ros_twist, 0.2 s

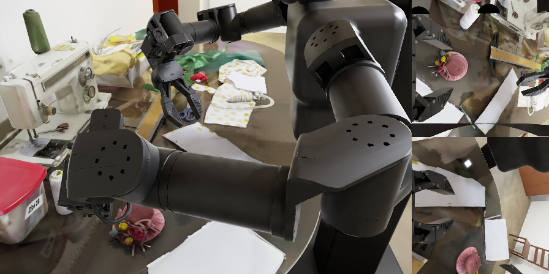R 319 3 129, -50 50 -71, 71 70 0, 60. L 396 327 129, 3 -58 -81, -100 -6 0, 92. Camera 209 822 612, 6 -83 -55, -100 -8 1

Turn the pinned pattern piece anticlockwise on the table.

finished: true
